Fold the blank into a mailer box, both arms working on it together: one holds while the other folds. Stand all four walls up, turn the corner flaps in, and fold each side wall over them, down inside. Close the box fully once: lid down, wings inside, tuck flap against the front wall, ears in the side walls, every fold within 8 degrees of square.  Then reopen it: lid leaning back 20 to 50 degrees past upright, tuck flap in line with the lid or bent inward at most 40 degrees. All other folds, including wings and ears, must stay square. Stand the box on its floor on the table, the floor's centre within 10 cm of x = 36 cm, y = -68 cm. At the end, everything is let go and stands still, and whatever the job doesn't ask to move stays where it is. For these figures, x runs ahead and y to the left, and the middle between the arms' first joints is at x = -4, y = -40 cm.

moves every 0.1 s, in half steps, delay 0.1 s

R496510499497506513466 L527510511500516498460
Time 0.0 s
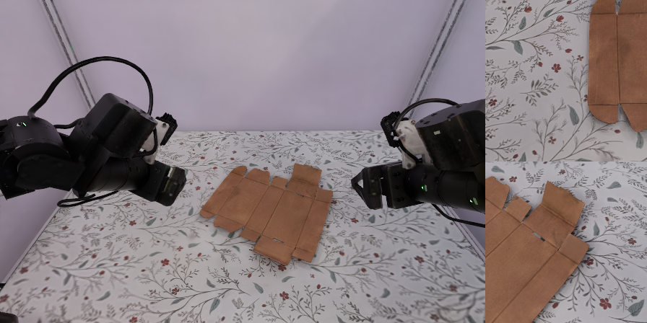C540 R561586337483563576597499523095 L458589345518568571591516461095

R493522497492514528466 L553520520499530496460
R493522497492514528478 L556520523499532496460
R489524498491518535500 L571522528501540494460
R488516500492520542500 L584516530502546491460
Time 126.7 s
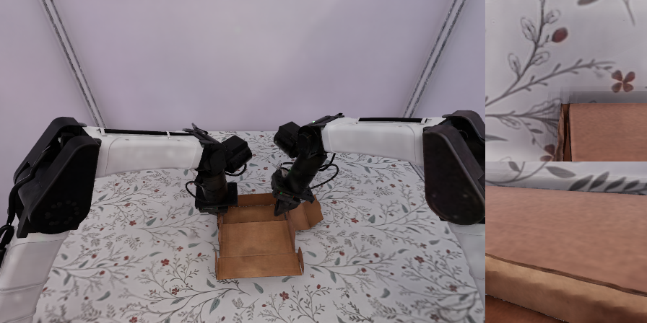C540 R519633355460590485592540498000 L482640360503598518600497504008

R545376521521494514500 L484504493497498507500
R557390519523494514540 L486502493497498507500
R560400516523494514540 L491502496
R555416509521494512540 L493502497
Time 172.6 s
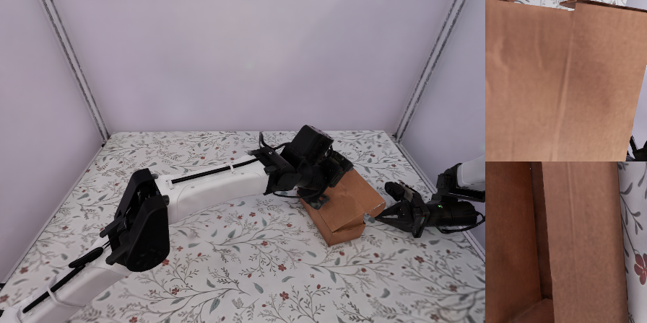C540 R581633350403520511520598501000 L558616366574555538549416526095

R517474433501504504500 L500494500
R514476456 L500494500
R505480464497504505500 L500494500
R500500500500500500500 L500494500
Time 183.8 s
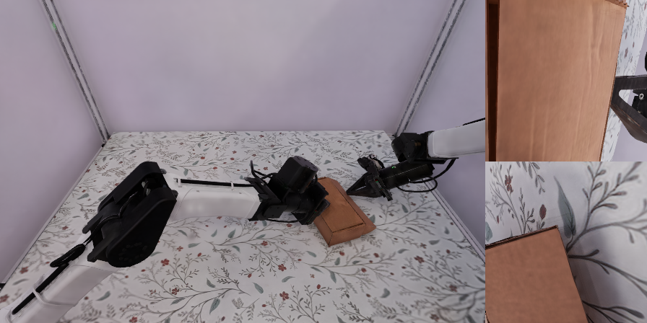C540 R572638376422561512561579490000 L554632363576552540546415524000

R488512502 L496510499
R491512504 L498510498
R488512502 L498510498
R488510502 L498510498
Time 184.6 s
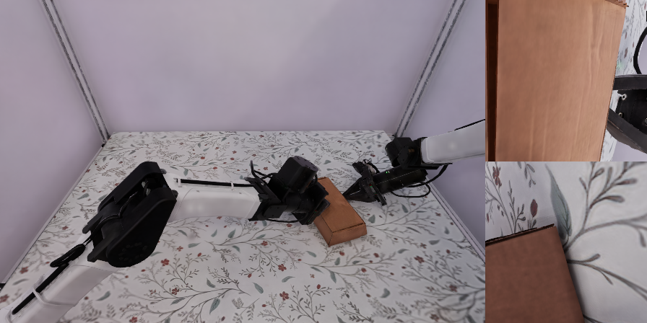C540 R568641375422561511560579490000 L554632363576552540546415524000

R487504505 L496510499
R489502504 L496510499
R491500506 L498510498
R495498507 L497510496
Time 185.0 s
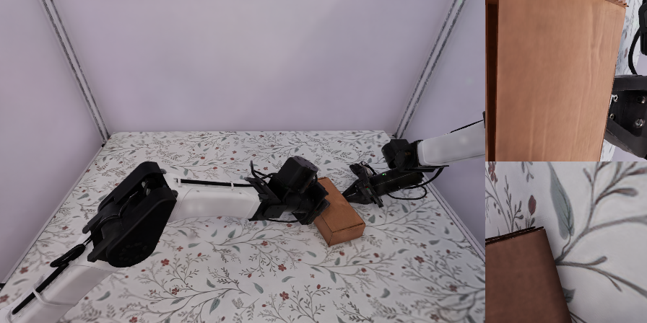C540 R566643374421561511560579489000 L554632363576552540546415524000

R500496508 L497510496
R500496508 L496510499
R502496508 L496510499
R502496508 L496510499
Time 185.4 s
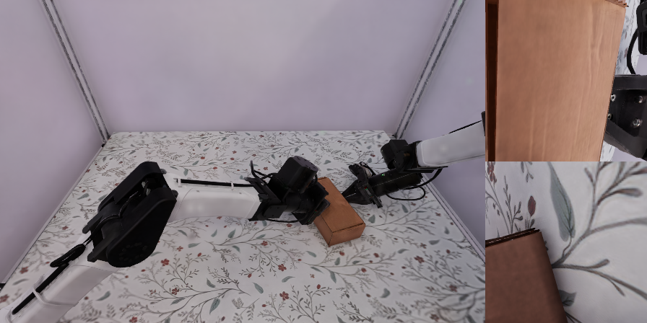C540 R566643374421561511560579490000 L554632363576552540546415524000

R501496506 L496510499
R501496504 L496510499
R501496504 L495510497
R500496502 L496510499
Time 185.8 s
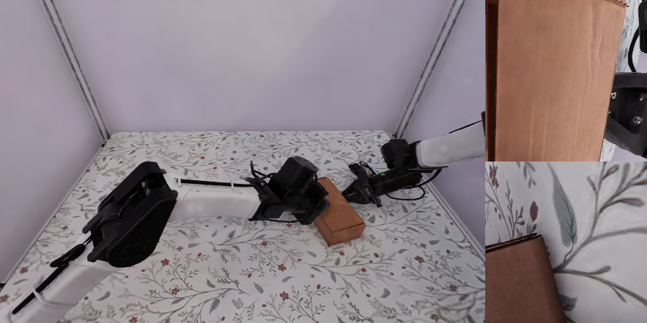C540 R566643375422561512560579490000 L554632363576552540546415524000

R500496502 L496510499
R500496502 L496510499
R500496502 L496510499
R500496500 L495510497
R500494502 L496510499
R500496502 L496510499
R500496502 L496510499
R500496500 L495510497
R500496502 L496510499
R500496502 L496510499
R500496502 L498510498
R500496500 L498510498
R500496500 L497510496
R500496500 L498510498
L497510496
L497510496
R500496502 L498510498
L496510499
R508492500498502500500 L498510498
R516488499494502499500 L497510496
R521484502482512493500 L497510496
R521482504471520488500 L498510498
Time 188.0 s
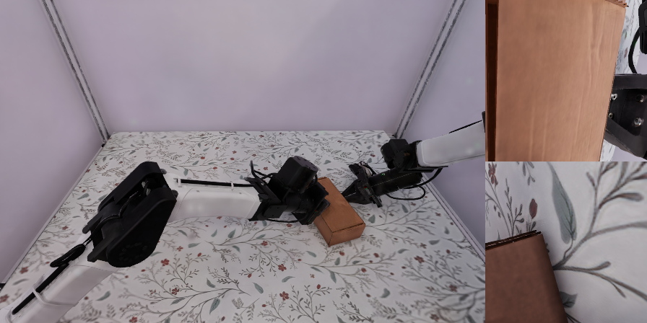C540 R566642374422562511561579488000 L554632363576552540546415524000

R526482505461528481500 L498510498
R525484503455532479500 L496510499
R522486499452532477540 L498510498
R522490496452532477540 L497510496
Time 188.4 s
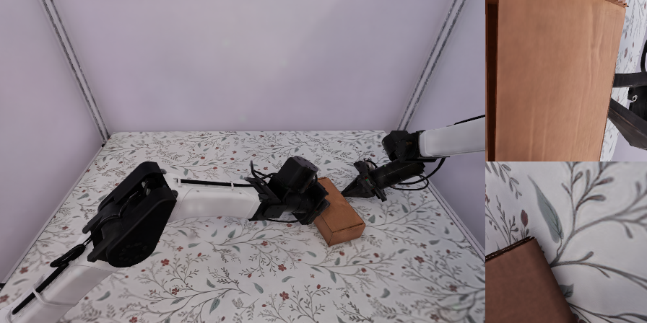C540 R569639376428569510564571471005 L554632363576552540546415524000

R521492494452532477540 L497510496
R516494491451530479540 L498510498
R513496493451530479540 L498510498
R511502496449532480535 L498510498
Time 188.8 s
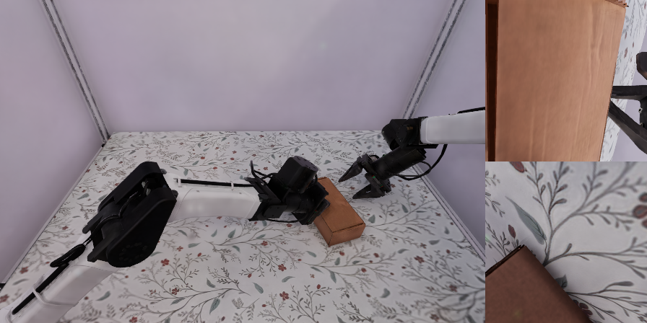C540 R571634378436577508564558451070 L554632363576552540546415524000

R505520495447532478515 L498508498
R500540492442532477508 L498510498
R495556485440532478500 L498510498
R494558481438532478500 L496510499
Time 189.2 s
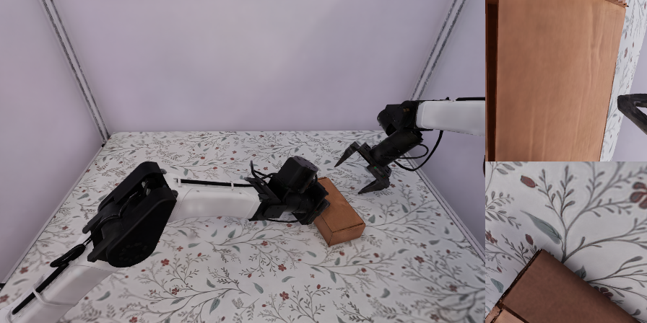C540 R571630381443582504560545434094 L554632363576552540546415524000

R496554478440532478500 L498510498
R498548480440532476500 L498510498
R498548478440532476500 L497510496
R499548474438532476500 L498510498
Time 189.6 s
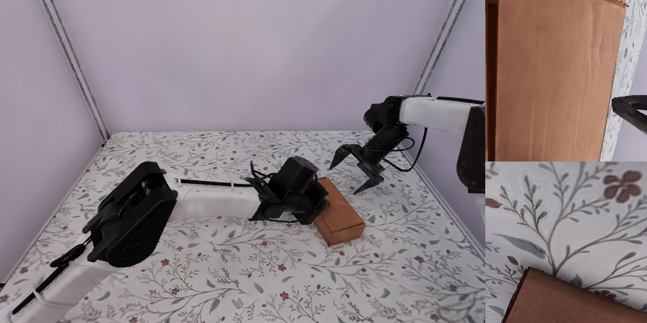C540 R568632383451587493552523418094 L554632363576552540546415524000

R496550478442530477500 L498510498
R496552482447528478500 L498508498
R500548480456520483500 L498508498
R499550474467512486500 L496510499
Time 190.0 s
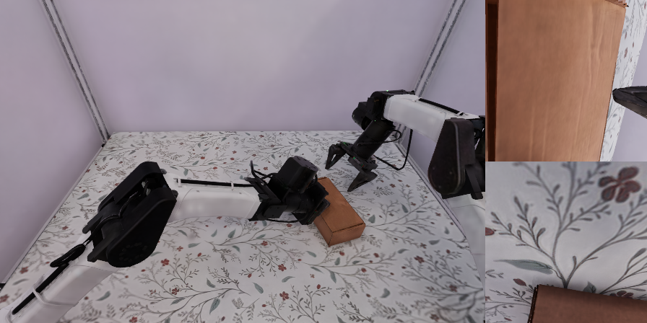C540 R566634386455588487543508410094 L554632363576552540546415524000

R498548470476506491500 L496512499
R496546478485502495500 L496512499
R496546482489500494500 L497512496
R494544483489500496500 L495514497
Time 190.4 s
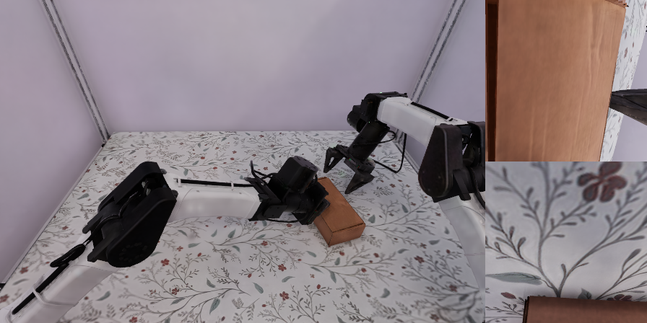C540 R565636385457588482541501409094 L554632363576552540546415524000

R494540483491500496500 L495514497
R494536481491500496500 L495516497
R494530483491500496500 L495516497
R497516486493500495500 L495516497
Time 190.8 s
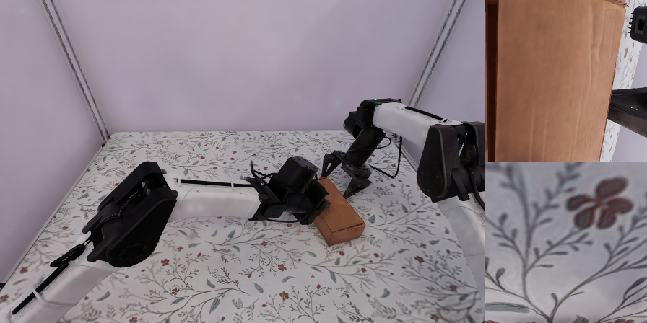C540 R564641383457588480541499409094 L554632363576552540546415524000

R502510489493500497500 L493516497
R504510489493502497500 L495516497
R506510489493502497500 L495516497
R506510489493502497500 L495516497
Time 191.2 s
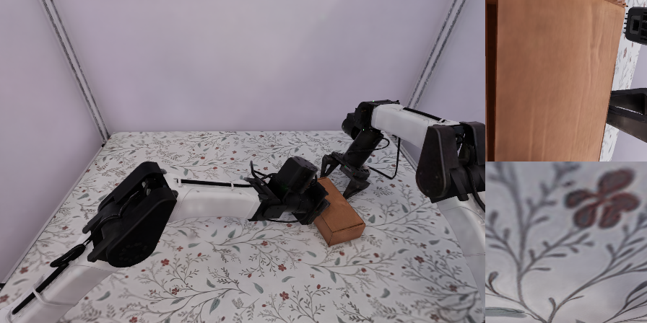C540 R563641383457588480541499409094 L554632363576552540546414524000

R506510489493502497500 L493516497
R504508489495500497500 L493516497
R504506491 L493516497
R505504493 L495516497
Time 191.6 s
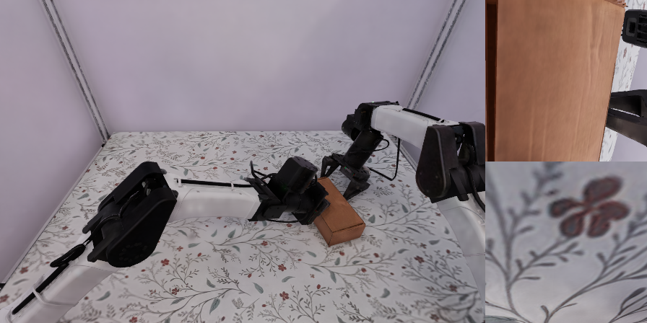C540 R563642382458588478541497409094 L554632363576552540545414524000

L495516497
L495516497
L495516497
L495516497
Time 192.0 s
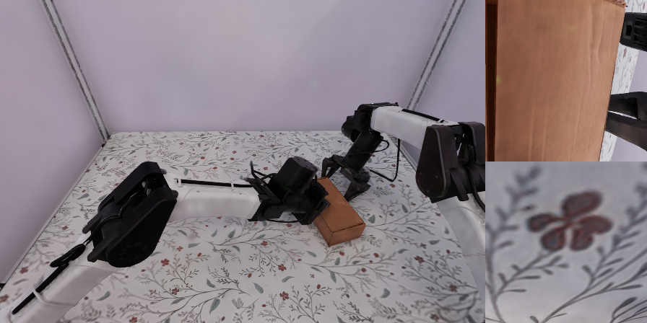C540 R564643382458588478541496409094 L554632363576552540545414524000

L495516497
R502496498 L493518497
R501496496 L493518497
R504496491 L493522497
R504496491 L493524495
R505496493 L493524495
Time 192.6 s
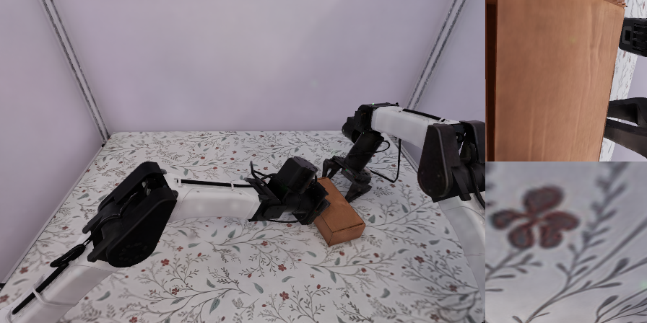C540 R564642379459588476541494409094 L554632363576551540545414524000

R502498498 L493524495497502505500
R502500500 L491524496497502507500
R502502498 L491524496497500507500
L493524493497500507500
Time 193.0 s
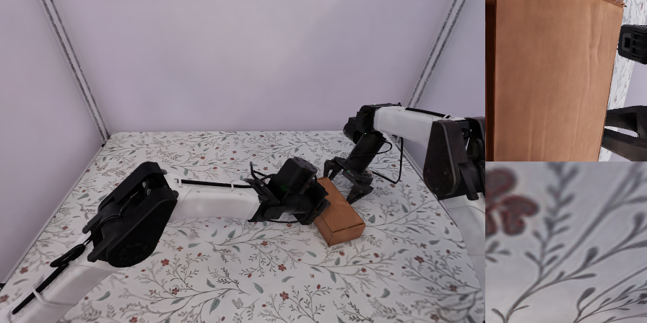C540 R564642378459588477541495409094 L554632363576551540545414524000

L493524493497500507500
L491524496497500507500
L491524496497500507500
L491524496497500507500
L491524496497500507500
L491524496497500507500
L491524496497500507500
L491524496497500507500
L491524496497500507500
L491524496495500507500
L491524496495500507500
L491524496497500507500
L491524496497500507500
L491524496497500507500
R504500497 L491524496497500507500
R505500497 L491524496497500507500
R508500498 L491524496497500507500
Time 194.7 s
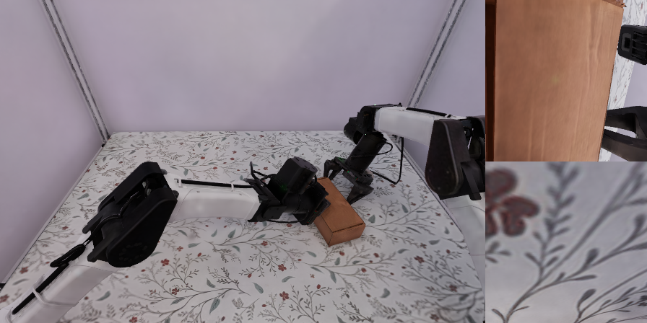C540 R564642378459588478541496409094 L554632363576551540545414524000

R510500498 L491524496497500507500
R512500498 L491524496497500507500
R514500497 L491524496497500507500
R516498497 L491524496495500507500
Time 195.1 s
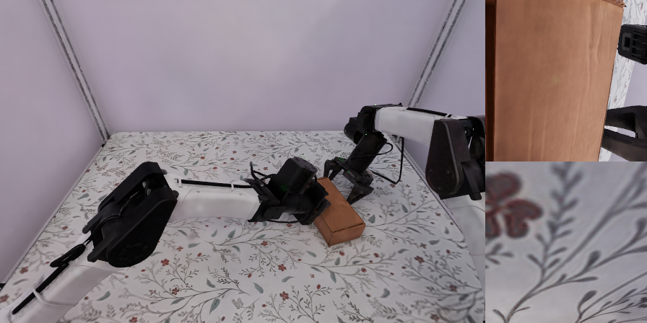C540 R565642378459588478542497409095 L554632363576551540545414524000

R518498496 L491524496497500507500
R521496502 L491524496497500507500
R525494501498502498500 L491524496497500507500
R527492503 L491524496495500507500
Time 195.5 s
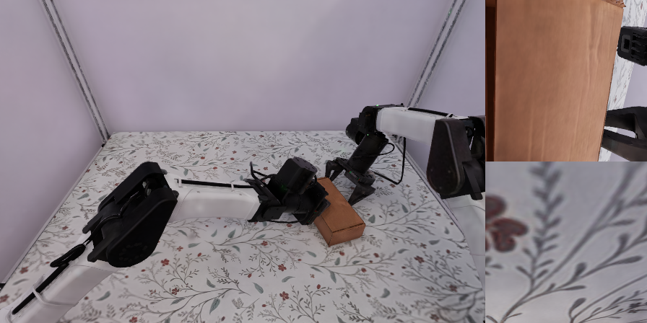C540 R566642378459588478542497409095 L554632363576551540545414524000

R529488504 L491524496495500507500
R529484504 L491524496495500507500
R529484504 L491522496497500507500
R525486503 L491522496497500507500
